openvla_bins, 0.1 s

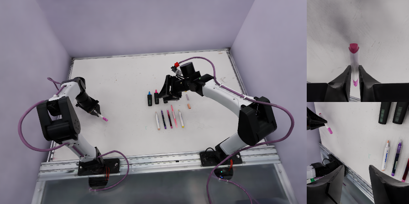R 47 -26 839, -73 14 67, 68 25 69, 45. L -314 65 928, 4 49 87, 55 -74 40, 12. Camera 889, -2 -48 -87

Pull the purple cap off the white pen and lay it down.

128 128 128 128 128 128 133 138 124 127 129 139 133 0
